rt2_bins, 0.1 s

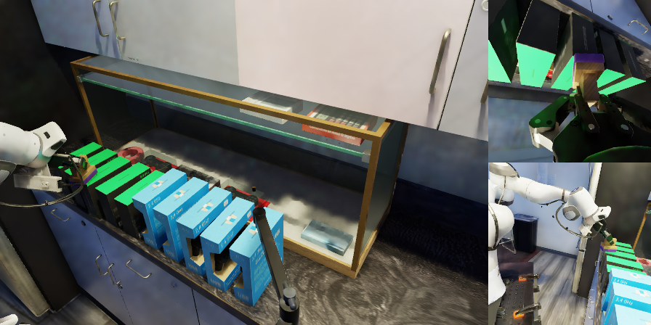R 624 55 202, 69 -11 -71, 16 99 0, 23. Camera -252 -552 793, 83 8 -56, 6 -100 -6

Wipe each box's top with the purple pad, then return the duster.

0 128 129 127 128 128 128 255
